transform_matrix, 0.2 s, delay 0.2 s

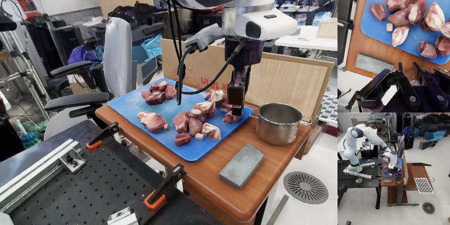R 543 -139 94, -1 1 -100, 92 40 -1, 27. Camera 169 -349 358, 52 66 -54, 73 -67 -11
matrix: -0.395 0.919 -0.012 0.543 0.919 0.395 0.008 -0.139 0.012 -0.008 -1.000 0.094; gripper: 0.027

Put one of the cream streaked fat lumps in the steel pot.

matrix: -0.293 0.956 -0.001 0.517 0.956 0.293 0.000 -0.117 0.000 -0.001 -1.000 0.098
